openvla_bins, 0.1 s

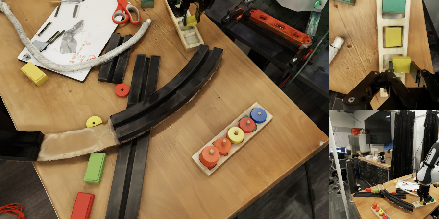R 73 -252 759, 3 45 89, 96 -25 9, 31. Camera 596, 1 -45 -89

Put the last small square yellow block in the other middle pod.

128 128 128 128 128 128 0
